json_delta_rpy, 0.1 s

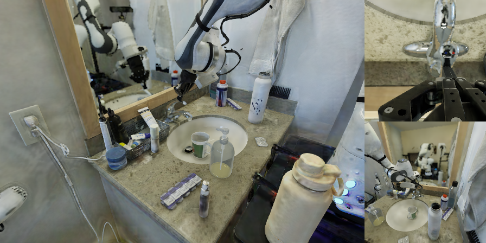R 659 -68 141, 41 -1 -91, 2 100 0, 0. Camera 127 584 497, 54 -68 -50, -79 -62 -1

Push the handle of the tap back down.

{"arm": {"position": {"x": 0.4, "y": 0.2, "z": 0.1}, "grip": 0.01}}
